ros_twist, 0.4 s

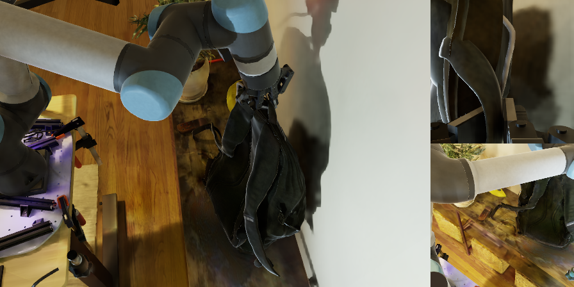R 686 -134 790, 33 10 -94, 91 23 35, 6. Camera 469 -583 1333, 11 56 -82, 98 -20 0

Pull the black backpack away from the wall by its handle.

twist: {linear: {x: -0.038, y: -0.002, z: 0.042}, angular: {x: 0.00, y: 0.00, z: 0.00}}
gripper: {position: 0.000}
